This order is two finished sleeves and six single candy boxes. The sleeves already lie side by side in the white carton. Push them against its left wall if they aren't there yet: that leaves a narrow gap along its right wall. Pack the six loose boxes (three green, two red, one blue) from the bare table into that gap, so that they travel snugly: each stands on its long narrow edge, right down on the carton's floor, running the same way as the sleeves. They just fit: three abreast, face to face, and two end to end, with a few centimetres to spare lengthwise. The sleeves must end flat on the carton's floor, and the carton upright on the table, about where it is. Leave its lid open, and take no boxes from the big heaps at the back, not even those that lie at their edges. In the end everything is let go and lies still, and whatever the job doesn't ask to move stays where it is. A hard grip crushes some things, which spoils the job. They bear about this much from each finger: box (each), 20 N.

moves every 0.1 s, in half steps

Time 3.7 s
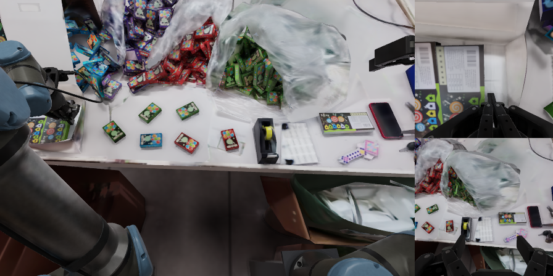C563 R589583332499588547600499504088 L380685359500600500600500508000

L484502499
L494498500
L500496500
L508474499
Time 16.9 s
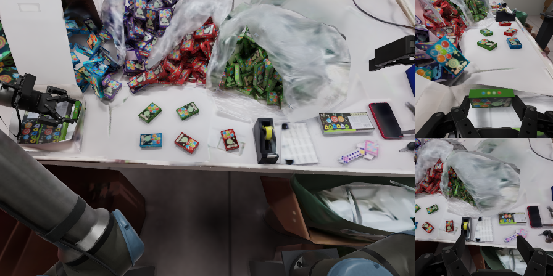C563 R589583332499588547600499504088 L386680367580560506507500400078

L480440496499510538500
L510436497501520562500
L536442497502528574500
L584458503505536581500
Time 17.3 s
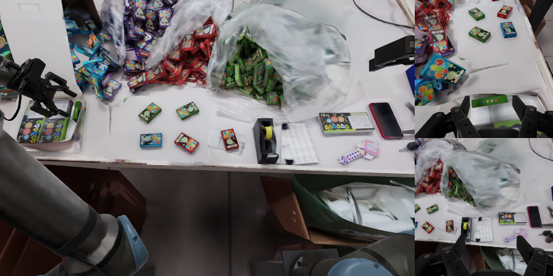C563 R589583332499588547600499504088 L389670367552585498494501400078

L608470505508538575500
L636486507513542565500
L644494506515544557500
L650500506518544552500
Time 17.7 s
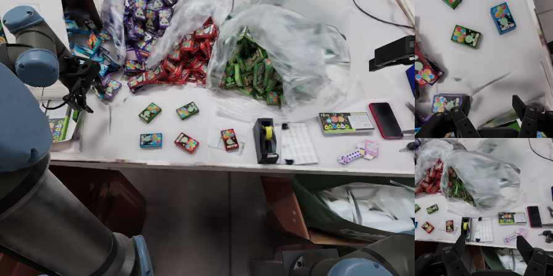C563 R589583332499588547600499504088 L413668368513599497467501405078

L650502506518544548500
L650502506522544544500
L650502508525544542500
L652502509529542541500
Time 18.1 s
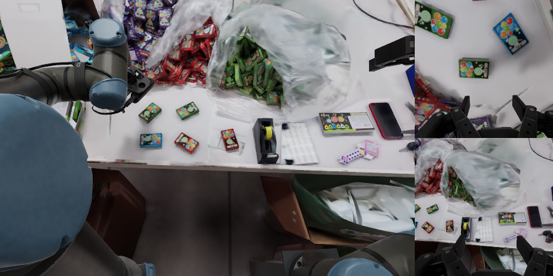C563 R589583332499588547600499504088 L440669369486598511442501418078

L652502509529542539500
L652506507531542537500
L650506506531544535500
L638516507530536527500
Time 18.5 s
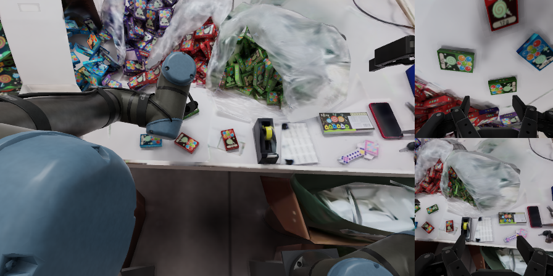C563 R589583332499588547600499504088 L468670371471589535423500436078

L628524507526530520500
L598532504517518511500
L578532502511514509500
L544526504504506504500
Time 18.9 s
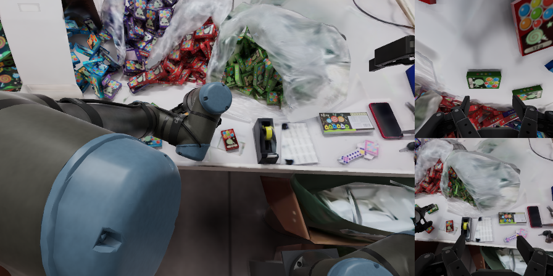C563 R589583332499588547600499504088 L485675372470582548416500446078

L530520502
L510508503
L504504500
hold
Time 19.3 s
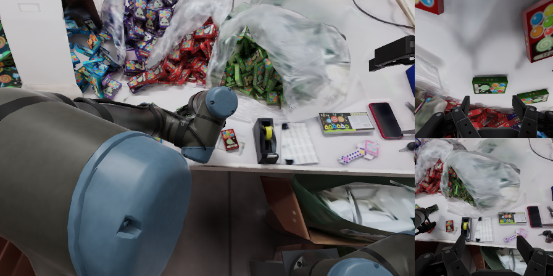C563 R589583332499588547600499504088 L488677372469582548415500447078

hold
L498502504500498500509
L496506506500498500509
L491518513502498500508
L489526517
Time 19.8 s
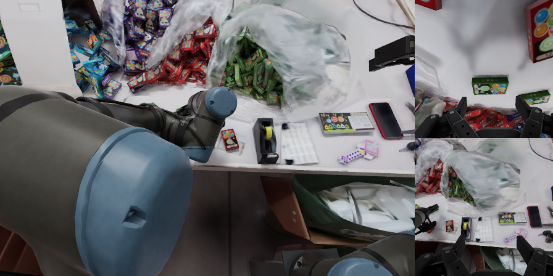C563 R589583332499588547600499504088 L487679373469582549416500446087

L488534519
L489534517
L493534513
L493530509
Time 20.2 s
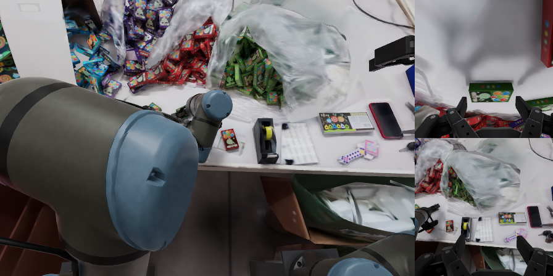C563 R589583332499588547600499504088 L485684375469582549416500446087

L498520506
L498514504
L500506502
hold
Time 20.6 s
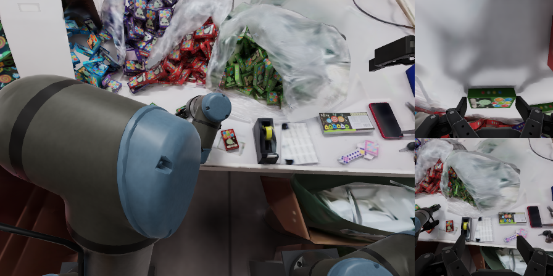C563 R589583332499588547600499504088 L485687376469582549416500446087

hold
hold
L500500502500500500486
L500500502500500500486
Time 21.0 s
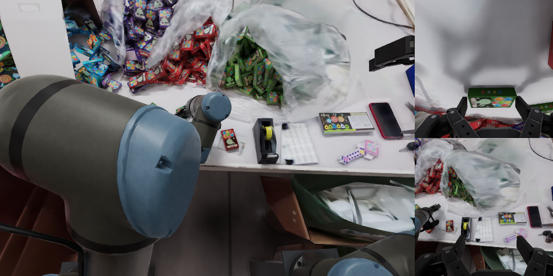C563 R589583332499588547600499504088 L485687376469582549416500446086

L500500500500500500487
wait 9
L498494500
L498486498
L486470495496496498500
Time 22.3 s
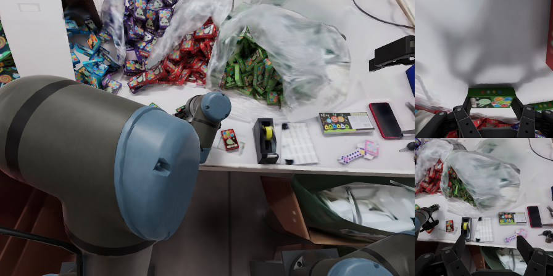C563 R589583332499588547600499504088 L484686376469582549416500446073

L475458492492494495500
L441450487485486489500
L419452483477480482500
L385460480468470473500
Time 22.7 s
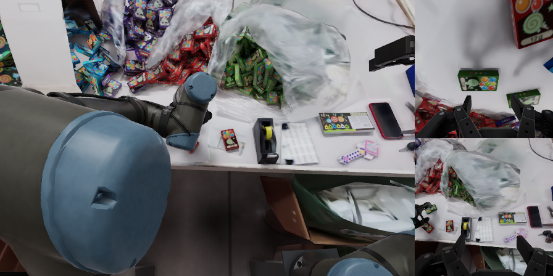C563 R589583332499588547600499504088 L474678373472589536421500438074

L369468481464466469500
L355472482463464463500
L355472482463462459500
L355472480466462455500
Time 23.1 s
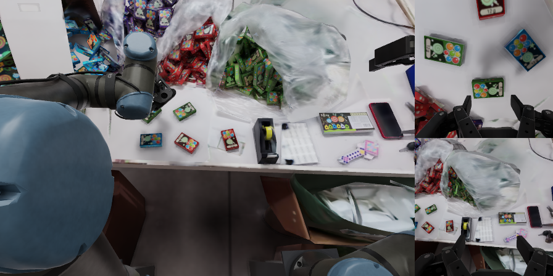C563 R589583332499588547600499504088 L448674369489599509437500422074

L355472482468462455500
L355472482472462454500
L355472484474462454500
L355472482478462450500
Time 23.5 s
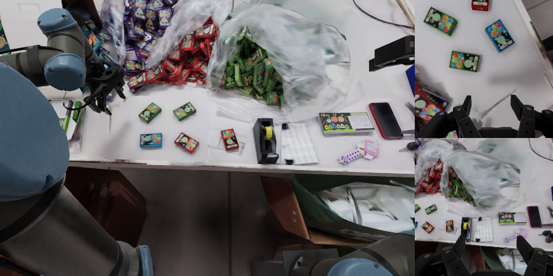C563 R589583332499588547600499504088 L426669366514599493455500410074

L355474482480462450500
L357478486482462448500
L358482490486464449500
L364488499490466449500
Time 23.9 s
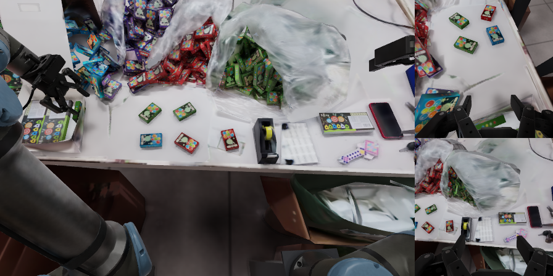C563 R589583332499588547600499504088 L400665363547588489478500403074

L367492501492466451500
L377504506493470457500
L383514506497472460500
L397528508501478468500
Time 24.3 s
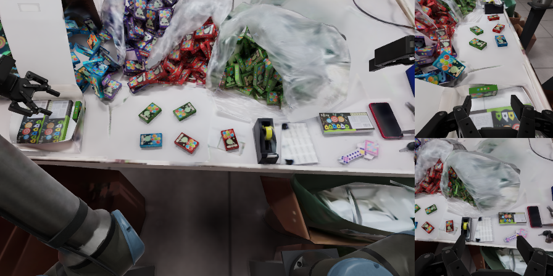C563 R589583332499588547600499504088 L375665364573569499499500400074

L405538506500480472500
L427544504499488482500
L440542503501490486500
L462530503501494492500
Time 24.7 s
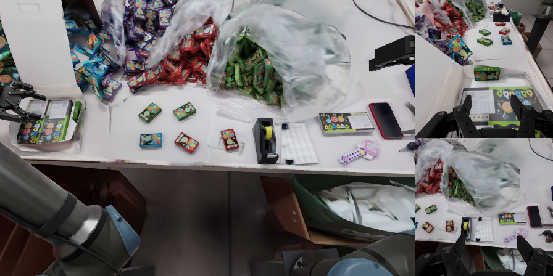C563 R589583332499588547600499504088 L362672365580559506507500400074

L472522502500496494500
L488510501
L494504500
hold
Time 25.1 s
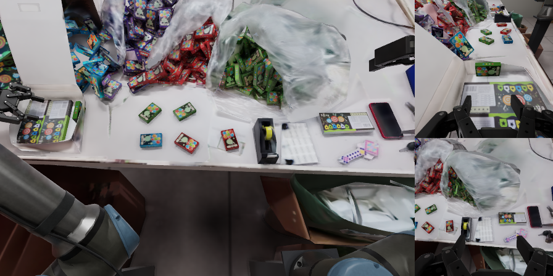C563 R589583332499588547600499504088 L360674365581558506508500400074

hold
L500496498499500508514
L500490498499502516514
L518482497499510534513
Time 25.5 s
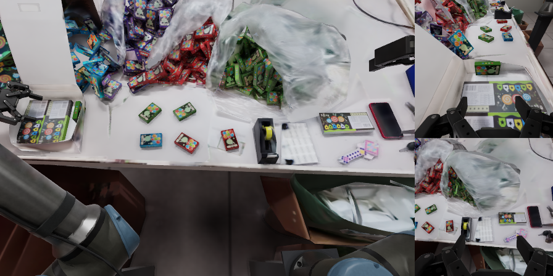C563 R589583332499588547600499504088 L360674365579561506508500400086

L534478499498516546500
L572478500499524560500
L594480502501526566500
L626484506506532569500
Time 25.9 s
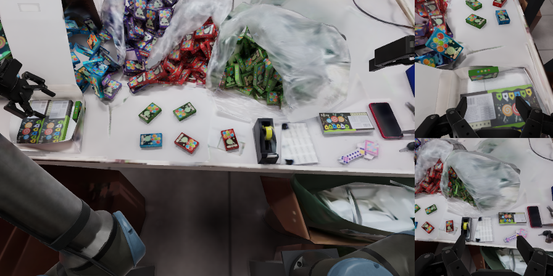C563 R589583332499588547600499504088 L373670365550587496493500400087

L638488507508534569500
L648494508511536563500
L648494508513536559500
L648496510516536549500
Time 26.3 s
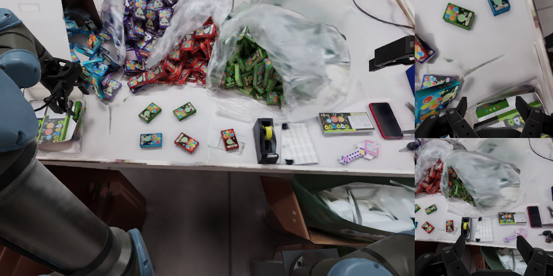C563 R589583332499588547600499504088 L399669367512599496471500404087

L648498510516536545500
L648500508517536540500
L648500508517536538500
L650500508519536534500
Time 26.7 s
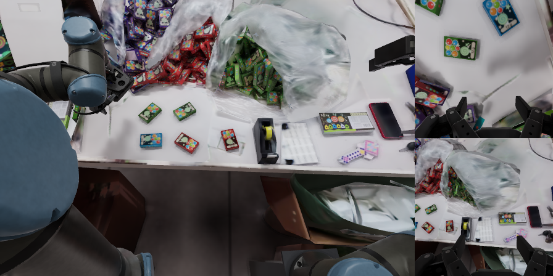C563 R589583332499588547600499504088 L426669368487599507450500413087

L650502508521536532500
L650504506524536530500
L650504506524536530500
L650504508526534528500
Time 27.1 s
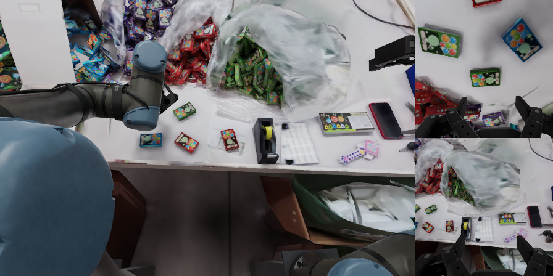C563 R589583332499588547600499504088 L453669370472592526432500427087

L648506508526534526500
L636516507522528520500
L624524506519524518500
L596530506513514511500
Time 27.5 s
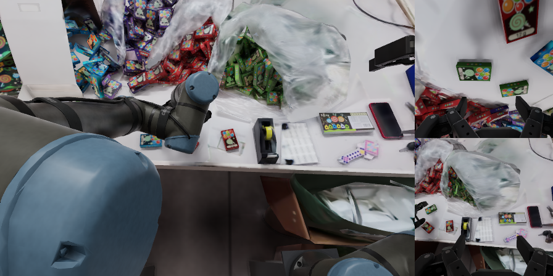C563 R589583332499588547600499504088 L476672371467584544420500440087

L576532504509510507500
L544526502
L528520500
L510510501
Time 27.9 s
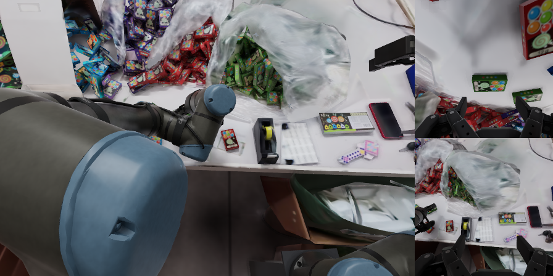C563 R589583332499588547600499504088 L485676372467582547418500442087

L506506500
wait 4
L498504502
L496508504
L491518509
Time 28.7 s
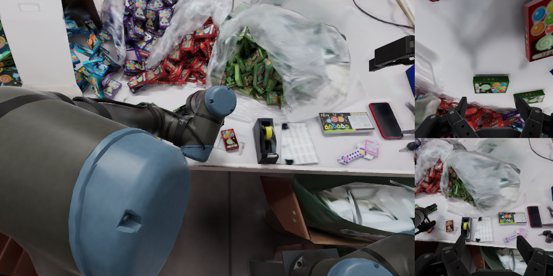C563 R589583332499588547600499504088 L485677372467582547418501442087

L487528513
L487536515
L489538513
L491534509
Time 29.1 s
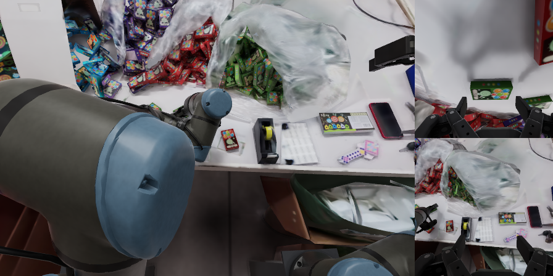C563 R589583332499588547600499504088 L483683374467582547418500442087

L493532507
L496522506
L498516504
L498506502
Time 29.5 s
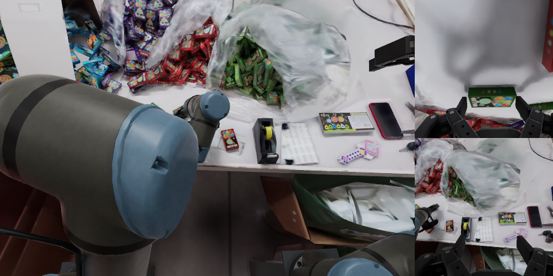C563 R589583332499588547600499504088 L482687375467582547418500442087

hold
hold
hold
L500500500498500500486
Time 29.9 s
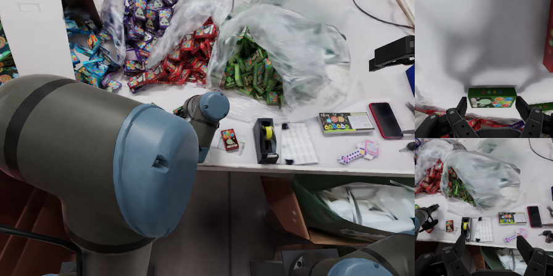C563 R589583332499588547600499504088 L482687375467582547418500442087

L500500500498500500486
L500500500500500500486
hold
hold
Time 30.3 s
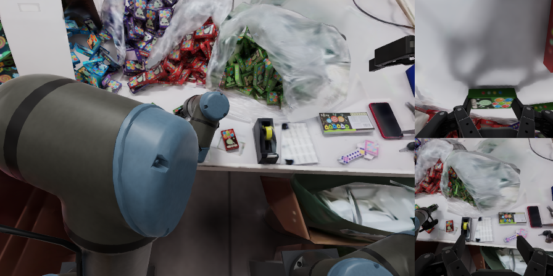C563 R589583332499588547600499504088 L482687376467582547418501442073

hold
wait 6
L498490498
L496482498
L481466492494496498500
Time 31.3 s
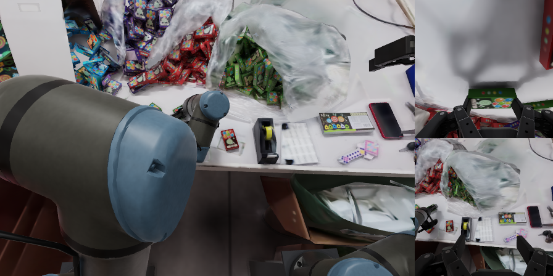C563 R589583332499588547600499504088 L481685375467582547419500442073

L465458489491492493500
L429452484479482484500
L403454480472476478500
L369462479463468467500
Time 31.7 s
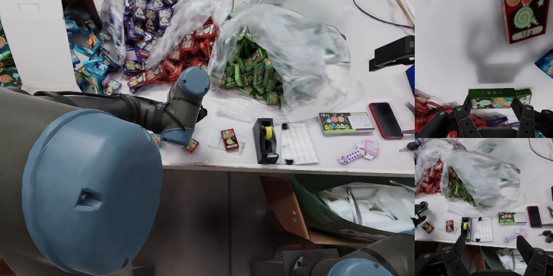C563 R589583332499588547600499504088 L468678372471590531425499433073

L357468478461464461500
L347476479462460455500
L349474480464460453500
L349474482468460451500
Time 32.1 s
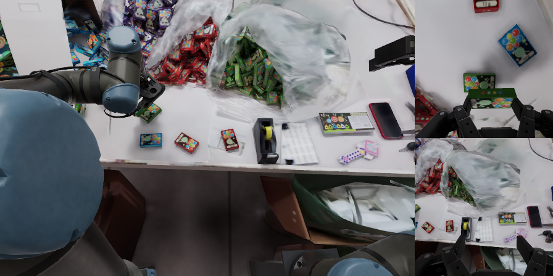C563 R589583332499588547600499504088 L441673368494600504444500417073

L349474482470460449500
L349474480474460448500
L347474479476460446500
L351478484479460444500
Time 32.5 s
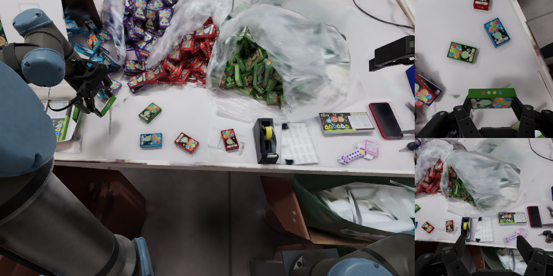C563 R589583332499588547600499504088 L414668364527596490466500406073

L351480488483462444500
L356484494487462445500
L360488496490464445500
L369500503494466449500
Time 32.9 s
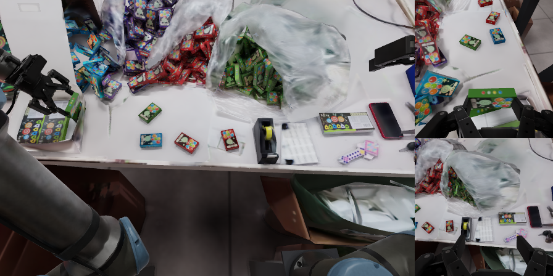C563 R589583332499588547600499504088 L388665363560580493489500401073

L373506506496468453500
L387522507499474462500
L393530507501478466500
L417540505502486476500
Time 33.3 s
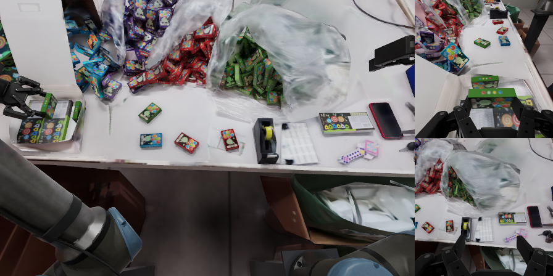C563 R589583332499588547600499504088 L368669365578563503504500400073

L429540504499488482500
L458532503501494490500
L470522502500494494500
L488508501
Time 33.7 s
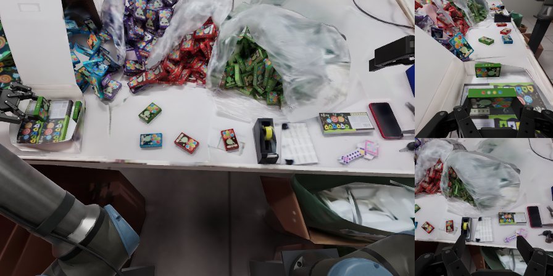C563 R589583332499588547600499504088 L360674365581558507508500400073

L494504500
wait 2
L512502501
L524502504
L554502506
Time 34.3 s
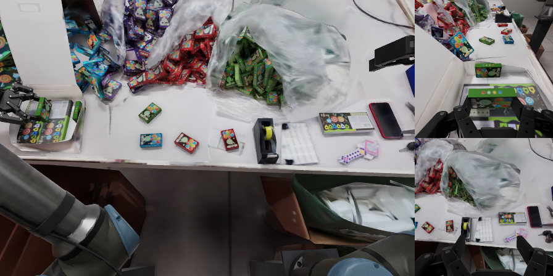C563 R589583332499588547600499504088 L362675365581558507509500400073

L574500508502502500500
L588502509
L586502509504502500500
L566506507
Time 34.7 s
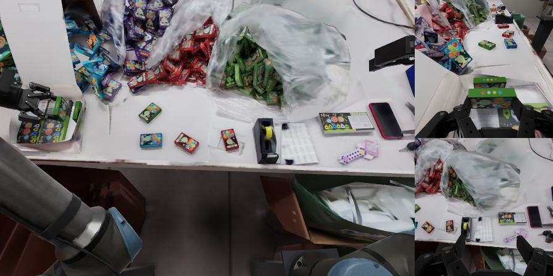C563 R589583332499588547600499504088 L375676367581558507508501400073

L550510504
L524520502
L516528501
L506530500
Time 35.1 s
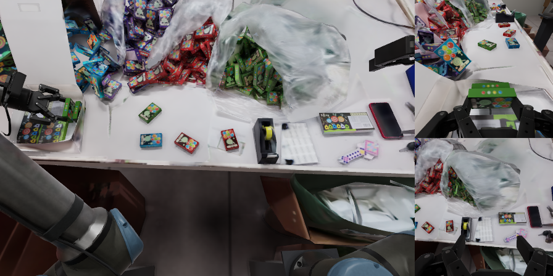C563 R589583332499588547600499504088 L382679367581558507508502400073

L510532501
L512522501
L514516501
L510508501
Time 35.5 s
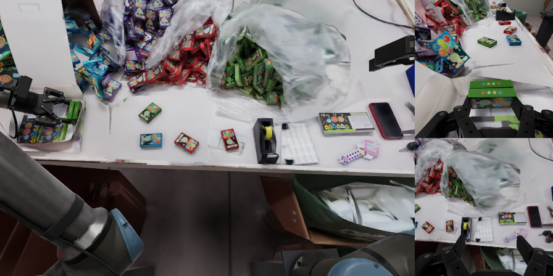C563 R589583332499588547600499504088 L384683367581558507508502400073

L506506500
L504504500
L504502500
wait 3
L500502500500500498506
L500502500500500498506
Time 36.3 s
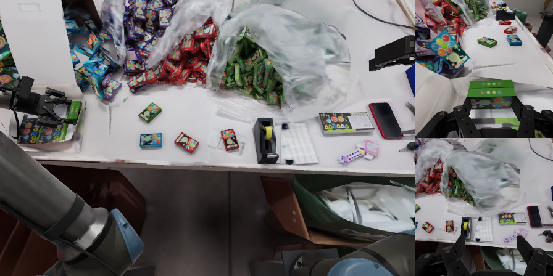C563 R589583332499588547600499504088 L384684367582557507508502400076

L500500500500500500505
hold
hold
hold
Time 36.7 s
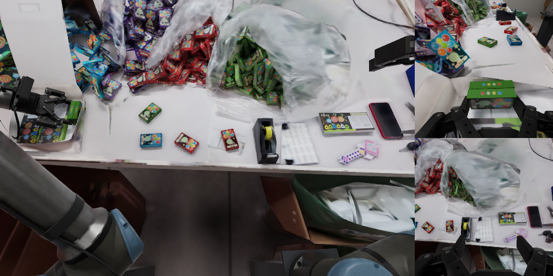C563 R589583332499588547600499504088 L384684368581558508508502400078

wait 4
L498498500
L496494500
L488480499
L480468496500504502500
L485450493499516512500
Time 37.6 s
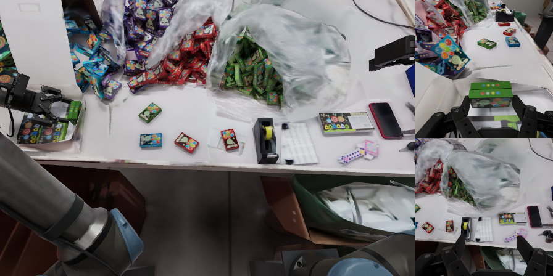C563 R589583332499588547600499504088 L382680367581559506506501400078

L495442488500530520500
L532442481503550536500
L560450473506564545500
L603468466516576553500
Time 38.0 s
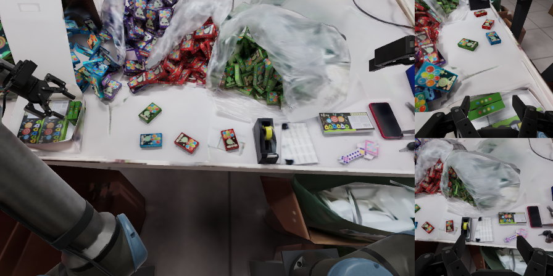C563 R589583332499588547600499504088 L388670363564575485474502403078

L622482462522582554500
L638496457532586553500
L638500457536586551500
L640504457543586544500
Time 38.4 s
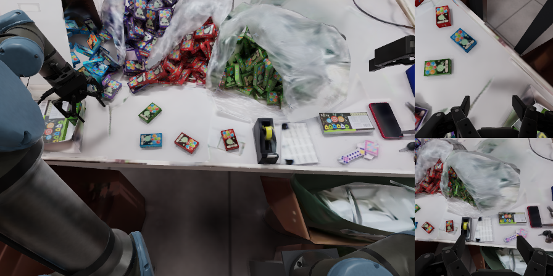C563 R589583332499588547600499504088 L412669356524594478428502431078

L642504460547586538500
L642502460554586529500
L644502460556586525500
L644502460561584515500
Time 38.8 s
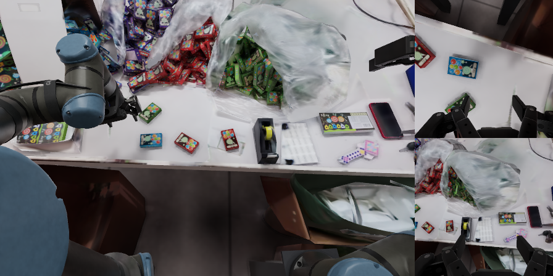C563 R589583332499588547600499504088 L435669350502600501404502472078

L646504460561584509500
L646504458560584497500
L648504460559584493500
L638512461549572486500
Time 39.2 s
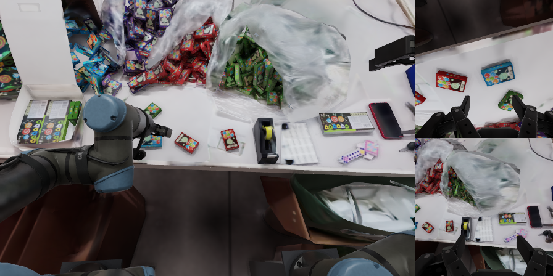C563 R589583332499588547600499504088 L461669342510592537403501525078

L628520462541562485500
L599532470523540488500
L576536474515526491500
L545532486504508496500
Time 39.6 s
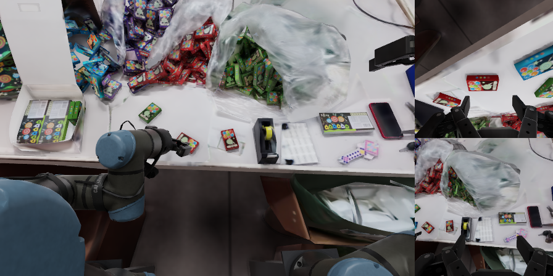C563 R589583332499588547600499504088 L481674337530582549415500553078

L529524488
L512512495
L504506496
hold
